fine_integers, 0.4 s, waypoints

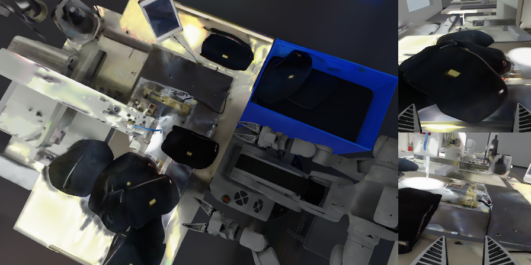R 543 -115 88, 95 6 -31, 11 -98 15, 47. L 592 339 121, 90 7 -43, 6 -100 -4, 119. Camera 617 174 1462, 7 -14 -99, -91 -42 0
54322,-11453,8752,24793,2844,18111,4675,59196,33861,12095,-26006,-367,-16426,11918

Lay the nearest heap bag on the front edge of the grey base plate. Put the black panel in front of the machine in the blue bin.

65201,-2715,7413,26752,2086,17092,4737,72908,37844,10941,-26860,-281,-16136,11918
